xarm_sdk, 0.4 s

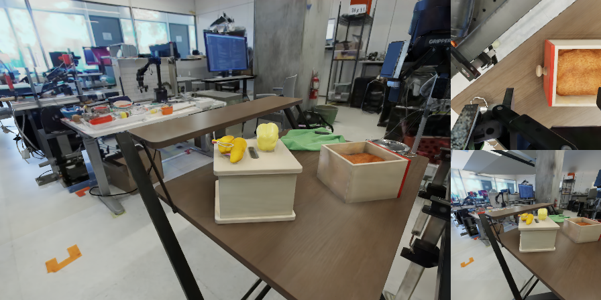R 426 6 197, -1 -1 -100, 59 81 -1, 89. Camera 365 560 283, 68 -62 -39, -68 -73 -3
arm.set_servo_cartesian([426.1, 5.9, 196.8, -179.3, -0.5, 143.9])
arm.set_gripper_position(850)

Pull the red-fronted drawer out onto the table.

arm.set_servo_cartesian([427.4, 6.0, 197.1, -179.6, -0.1, 143.9])
